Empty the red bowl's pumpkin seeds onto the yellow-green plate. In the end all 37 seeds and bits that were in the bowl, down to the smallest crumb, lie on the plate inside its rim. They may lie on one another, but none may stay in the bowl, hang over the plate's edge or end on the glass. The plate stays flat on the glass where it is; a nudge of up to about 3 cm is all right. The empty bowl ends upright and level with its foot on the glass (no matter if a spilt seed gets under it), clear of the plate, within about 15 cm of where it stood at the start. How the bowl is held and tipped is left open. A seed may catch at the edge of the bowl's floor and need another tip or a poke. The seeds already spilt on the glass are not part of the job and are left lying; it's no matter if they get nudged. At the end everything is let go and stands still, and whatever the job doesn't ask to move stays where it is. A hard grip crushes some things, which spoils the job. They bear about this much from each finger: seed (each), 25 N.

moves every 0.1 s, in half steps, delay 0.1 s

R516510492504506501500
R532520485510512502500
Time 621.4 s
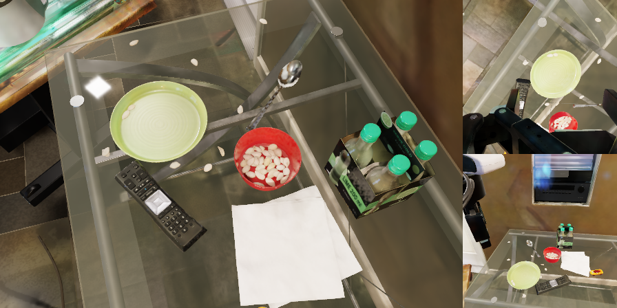C562 R428568347512599509555486582088e350500436

R558532475516520504500
R578540465522526503500
R586540461521528505500
R591542456523530506500
R593542455525532506500
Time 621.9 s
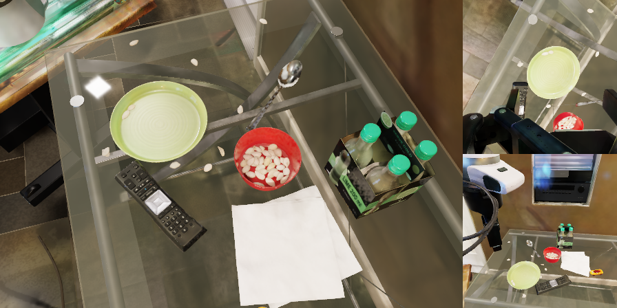C562 R438575343511598518565479573088e359494427

R588540458523530506500
R591542456523530506500
R591544456523532506500
R588540460523530506500
R588544458523530506493
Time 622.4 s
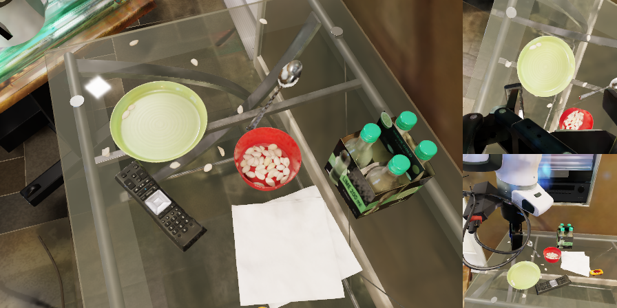C562 R451584337512595530577472557088e374489411

R591546456523532506493
R586544459521530505495
R588548460521532505496
R588550460523532506495
R586548461521532505500
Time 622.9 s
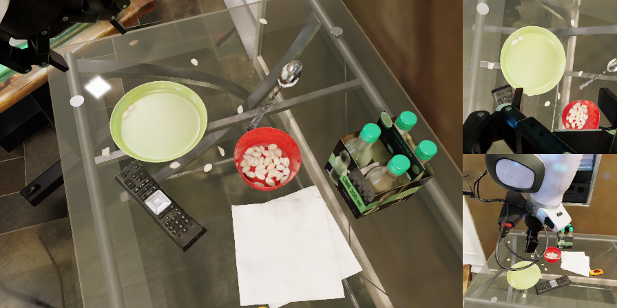C562 R465593332515590541587468539076e390489397

R586552461523532508494
R585554463523532508495
R582550466523530508500
R581554470523530506494
R583556473525530506493
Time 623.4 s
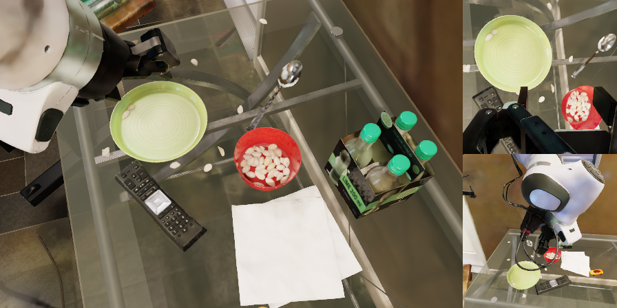C562 R478603327520585549593468518069e404494385

R577552478525528506495
R577556480527530509493
R576558483527530509493
R574556485527528507495
R572562491527528507492
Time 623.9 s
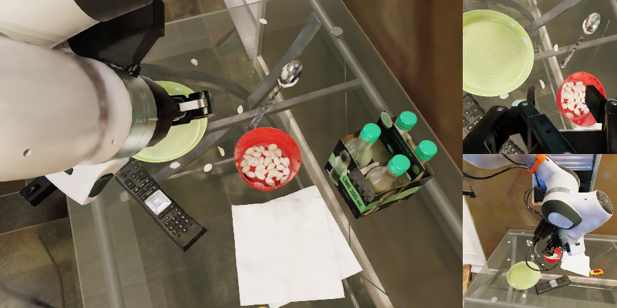C562 R491615324526579556595470497057e416503375

R570564492527530507492
R563562495527528507494
R547542495520522503500
R537534499516516502495
R531526501512514501495
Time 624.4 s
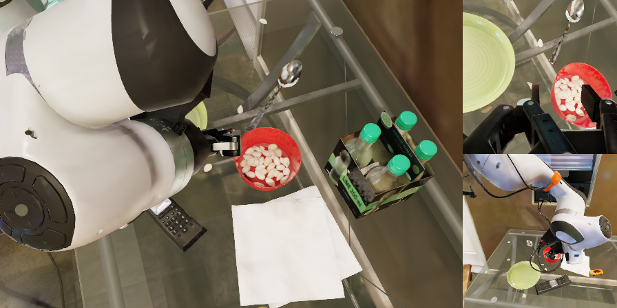C562 R499628323532573561595474481047e424511368

R528524503510512500500
R526522504510512500500
R524522502508510502500
R522518501506510501500
R523516499504510501500
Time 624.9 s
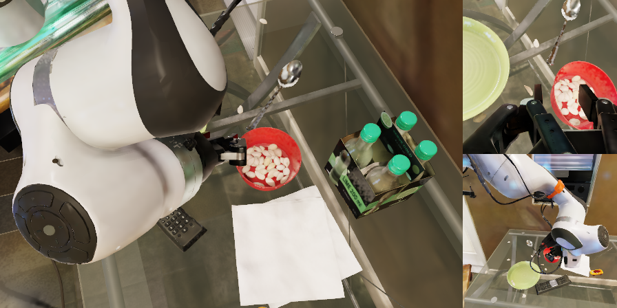C562 R502633325533570563594476477043e426515365

R521514497504510499500
R521514497504510499500
R519514496504510501500
R517510496504508501500
R515504496502508500500
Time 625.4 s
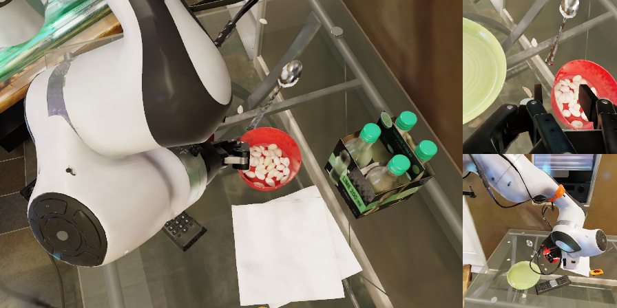C562 R503636326534569564594477475043e428516364

R516500494502506500500
R514498493502506499500
R514496493502506499500
R512498495502506500500
R509498496
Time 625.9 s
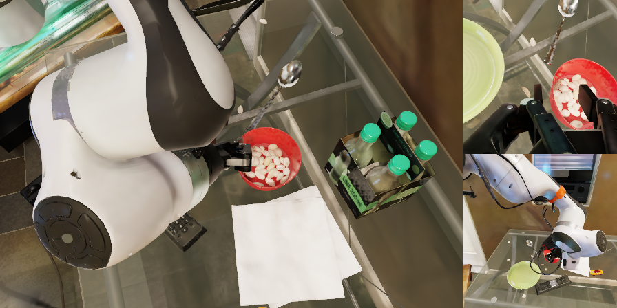C562 R504636325535569564594477474043e428517364

R507498498
R504500499
hold
hold
hold
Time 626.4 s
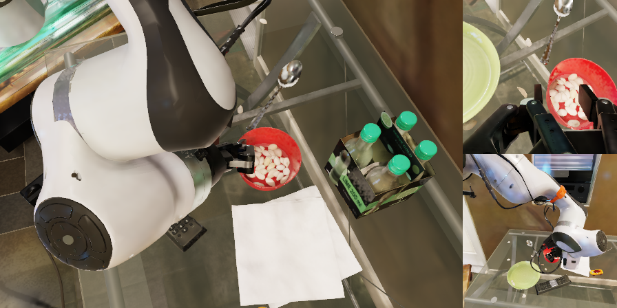C562 R505636325536569563593478472043e428518363

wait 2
R500512508
R503526515
R506546526
R505560532
R502560533
R501554529
R500544525
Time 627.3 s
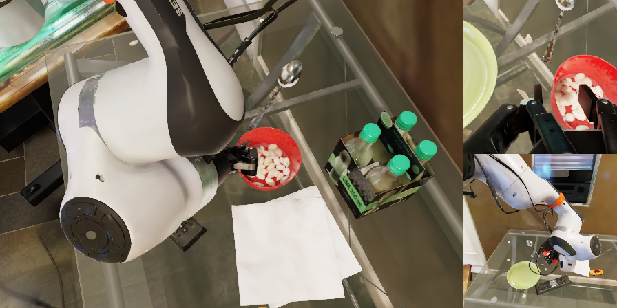C562 R507645329536568564593479470043e430521362

R501534521497496495500
R500528518495496495500
R496520516495496495500
R497518514497496497492
R496516516497494497492
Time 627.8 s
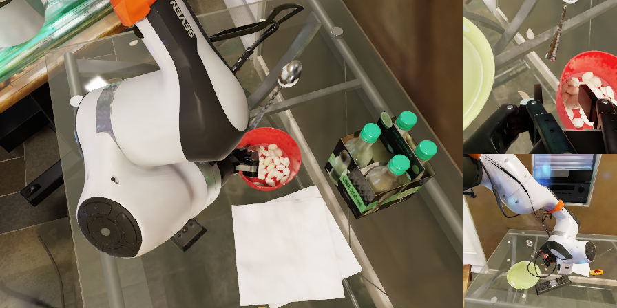C562 R508650331536568563593479469041e432523361

R496518516497494497494
R499520514497494497500
R497518514497496497500
R498514510497496495500
R496508507495496495500
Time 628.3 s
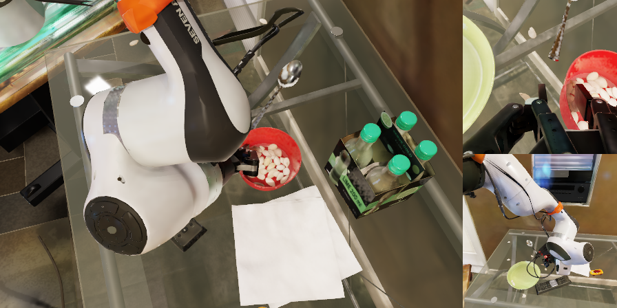C562 R508652332536568563593479469035e433524361

R494504507495494495500
R494502507497494497500
R494502509497494497500
R494502509
R494500507
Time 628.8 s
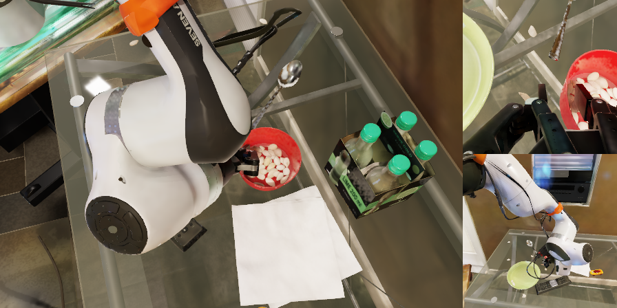C562 R508653332536568563593477471035e433525361

R495500503
R496496499
R496496499
R498494500
R498494500
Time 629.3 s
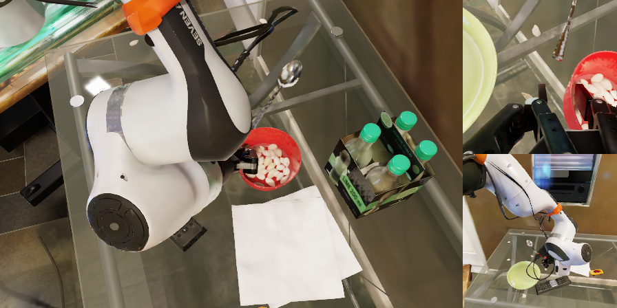C562 R508654333536569563593477472035e434524362

R500494502
R500494502
R500496502
hold
hold
hold
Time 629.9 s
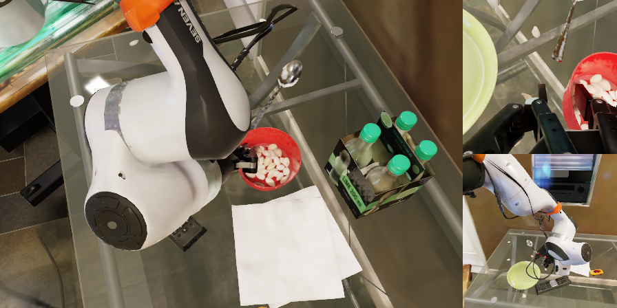C562 R508653333536569563593477472035e433524362

hold
R500500500500500500465
R500500500500500500465
R500500500500500500468
R500500500500500500477
R500500500500500500486
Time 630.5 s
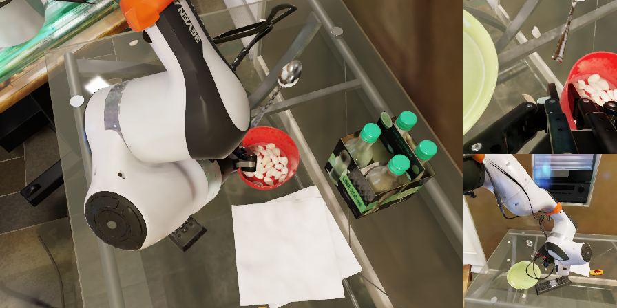C562 R508653333536569563593477472006e433524362

R500500500500500500494
R500500500500500500495
R500500500500500500495
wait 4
R498490500
R498478500
R484452500495500503495
R469430501488500505495
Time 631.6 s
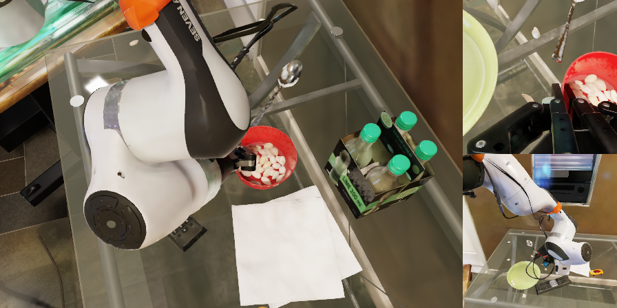C562 R508652333536569563593476472006e432521364

R436418503479500511495
R407416508471500518495
R390430514466500523495
R384444519466500523495
R396460520471500520495
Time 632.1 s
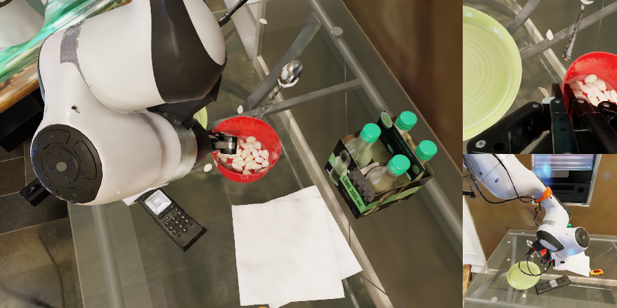C562 R495640332531581550595479476006e424508373

R397472518471502520495
R396480514471502520495
R405484510471502520495
R405484510469502519495
R404484508469500519495
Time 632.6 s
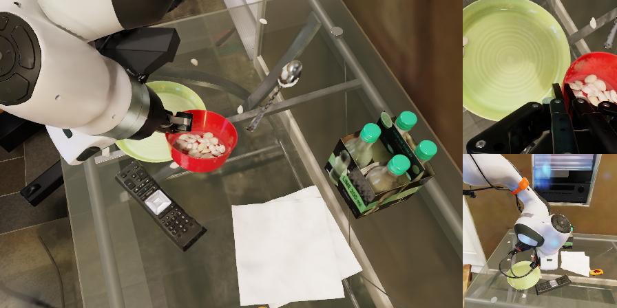C562 R477638334522591535597485479006e413497383

R414484506472500516495
R412484506470502515495
R415484502470502515495
R419486501470502513495
R446484501477502509495
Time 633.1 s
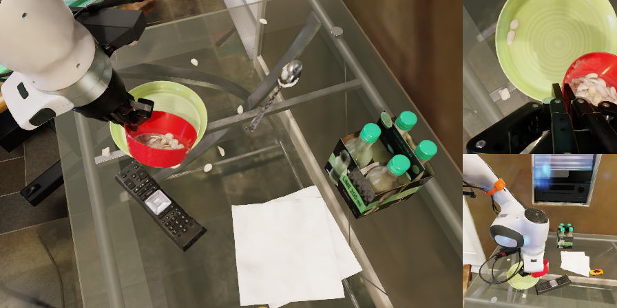C562 R460638335512598518598492482006e403492390

R457484500480502505495
R464486495482502506495
R467488492484502506495
R470488489486502507495
R477486486486502505495
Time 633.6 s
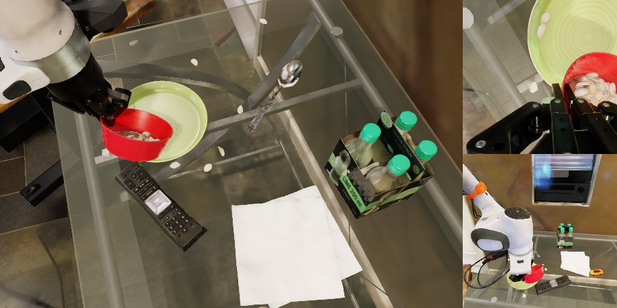C562 R452639337507599509598494482006e396490394

R479486483487502503495
R479486483489502503495
R479488483489502503495
R480488481489502503495
R486486480489502502495
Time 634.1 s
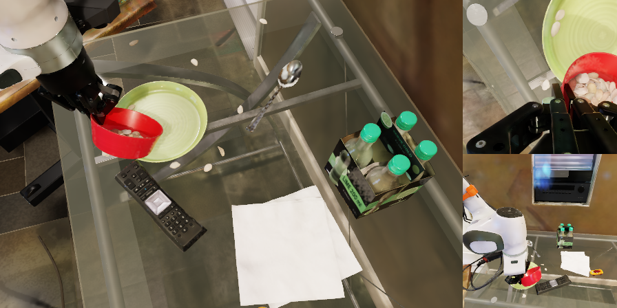C562 R448639338505600504598496483006e393489396

R493486480491502502495
R499486479494502501495
R501486478
R503486478
R503486478
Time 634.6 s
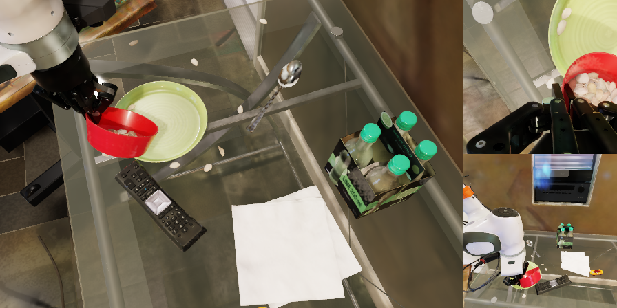C562 R447639338505600502598496483006e391489396

R503488480
R504490484
R504494491
R503498497
hold
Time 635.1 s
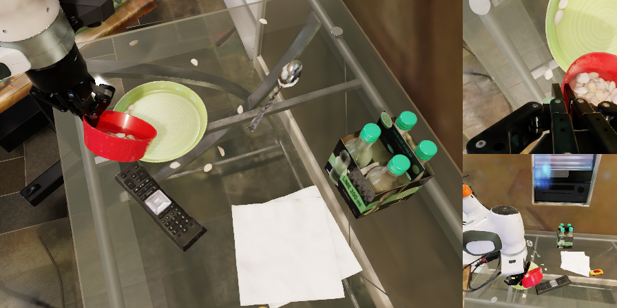C562 R447637335505600500598495482006e390489397

hold
hold
R498504501
R498504501
R498504501
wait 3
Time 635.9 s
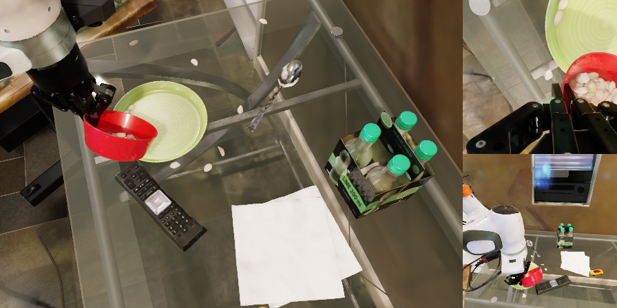C562 R447637336505600500598495482006e391489397

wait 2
R502502500493500504495
R503504503486500507495
R505504512474500512495
R510506519463500516495
R514510528457500516495
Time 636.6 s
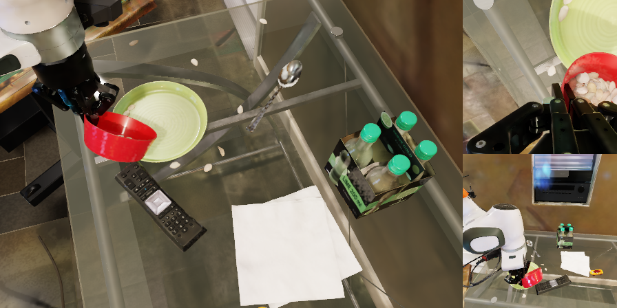C562 R447637335496599490599502483006e392489397

R516514537455502514495
R518514537458502512495
R514514534460502513495
R512508528464502514495
R513504522466500514495
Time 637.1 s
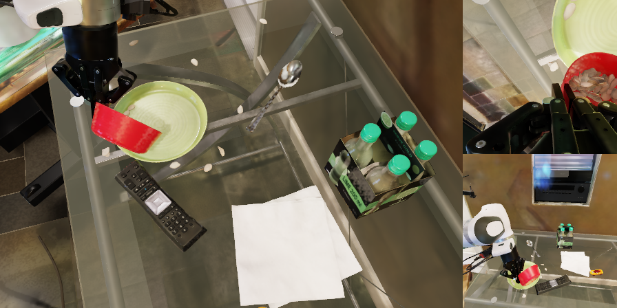C562 R448639340484592463598509481006e395489399

R514502520468500513495
R516502520470498513495
R517502523472498514495
R517502525472498514495
R517504525472498514495
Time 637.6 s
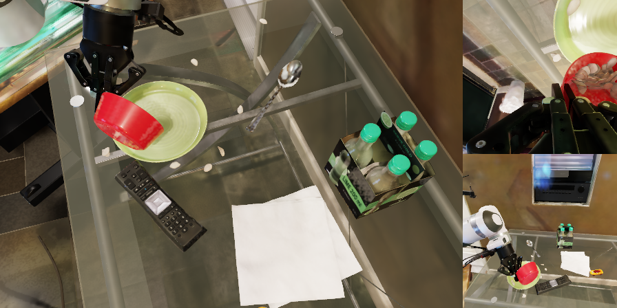C562 R450638342476580445597514478006e401490400

R514506526472498514495
R514508526474498514495
R512508528474498514495
R512510526473496516495
R512510528473496516495
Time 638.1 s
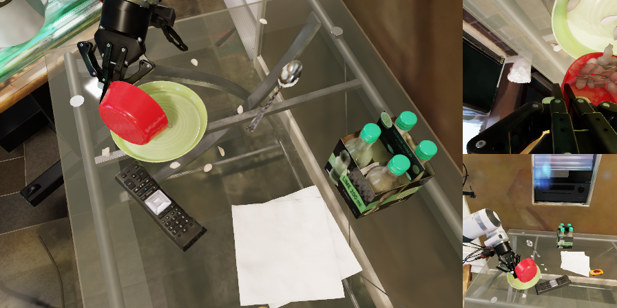C562 R451636344469565431595518475006e410492399

R512512528473498516495
R512512528473498518495
R509512529473498518495
R509514531473498520495
R504516528480500516495
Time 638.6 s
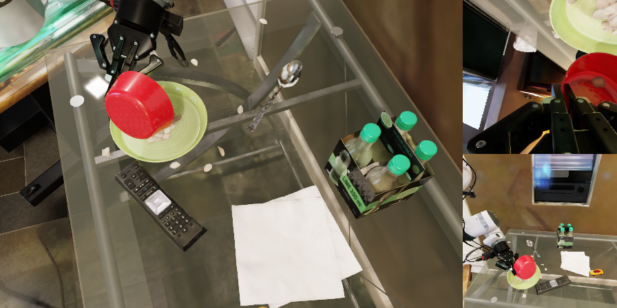C562 R454635347465547419593521472006e421497398

R501518523489500512495
R496516517496502507495
R492512515
R490508514
R488506514
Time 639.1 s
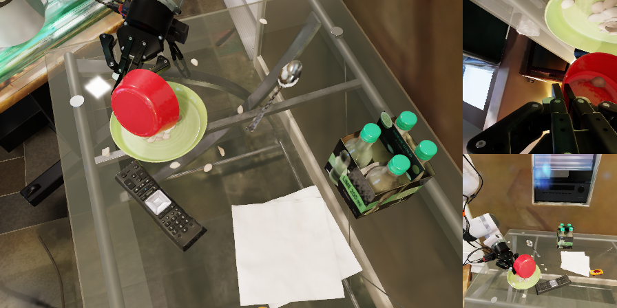C562 R455637348463541416593523470006e428501397

R488506514
R489504512
R490502508
R493500502
R494498499
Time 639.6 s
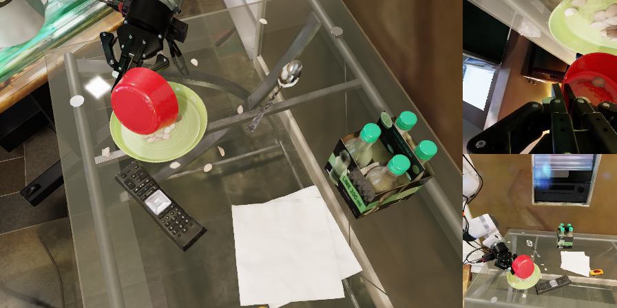C562 R454638350462541417592524470006e429502397

R497498497
R497498497
hold
hold
hold
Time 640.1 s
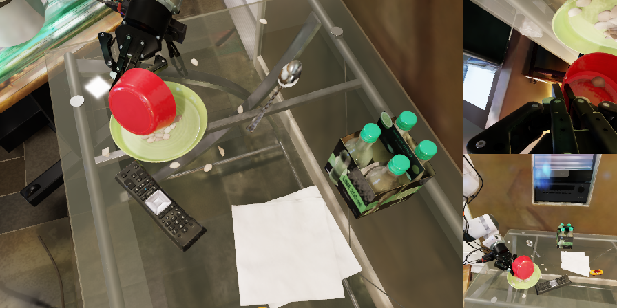C562 R454637350462541417592524470006e430502398

hold
R503496503495498503495
R504494507488498507495
R506496508475494502495
R510506511466490496495
R512516509457486490495
R517522504454482485495
R520512501462488495495e561570714
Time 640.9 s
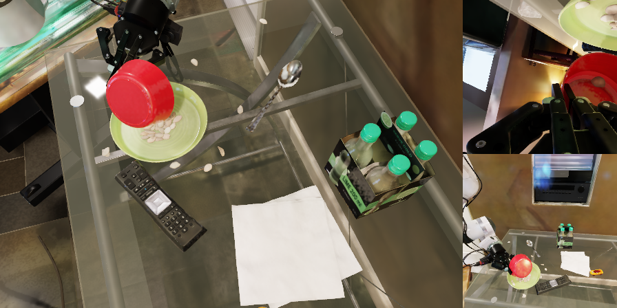C562 R452636352465527410593522471006e434505406

R525502506470496503495e546564694
R530490511483508512495e529550651
R534482512494518523495e521542600
R535486510505524530495
R529490501512530534495
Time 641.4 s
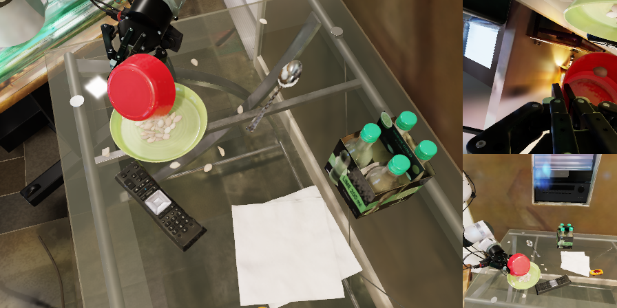C562 R454634356460516410589528465006e439511426

R517494490506522524495
R510500486503512513495
R502510484494498499495
R496516485489488487495
R496518485486484482495
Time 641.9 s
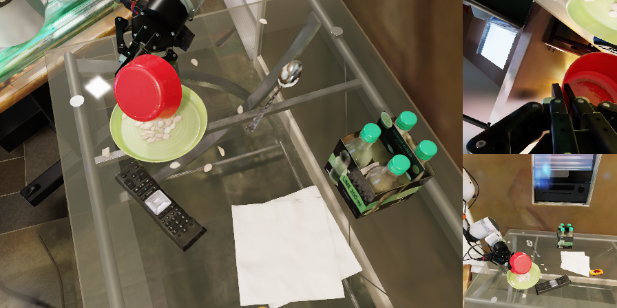C562 R456633355452516414584536459006e441513427

R499516485487484485495
R503514486493488488495
R507512487494490492495
R510512486496492493495
R508510485496492493495
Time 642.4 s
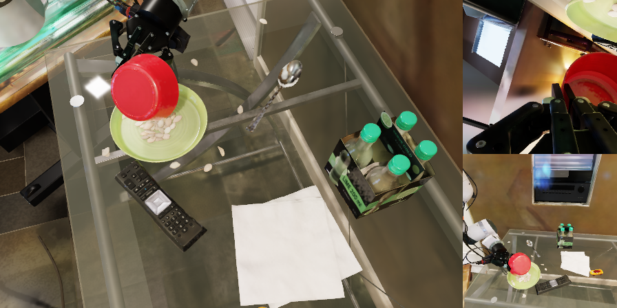C562 R455634355456515412587531462006e441513428

R508510485498492493495
R505510487497494495495
R502508490
R501506494
R500504498
